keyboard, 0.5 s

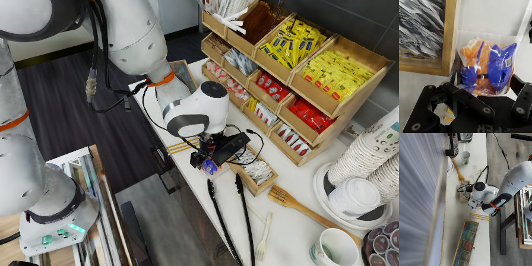R 32 703 431, -1 100 0, -75 -1 -66, 88. Camera 708, 0 78 63, 100 0 0

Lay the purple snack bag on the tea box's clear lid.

> x4
